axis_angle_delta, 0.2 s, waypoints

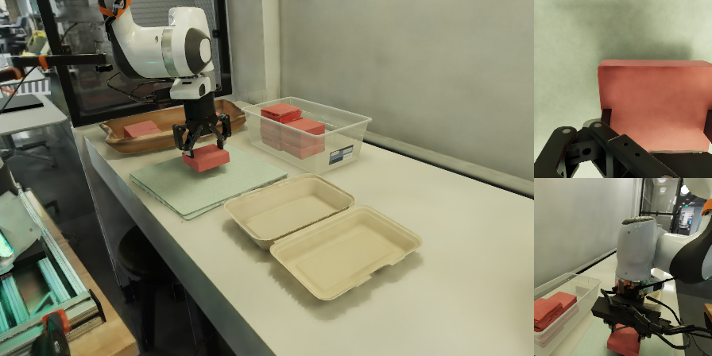R 460 57 49, 0 -1 -100, 99 -11 0, 78. Camera 25 -689 409, 58 68 -45, 75 -66 -5

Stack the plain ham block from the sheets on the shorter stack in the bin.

position: -0.4 -0.3 5.3; rotation: 0.04 0.30 0.95 1.0; gripper: 3.9
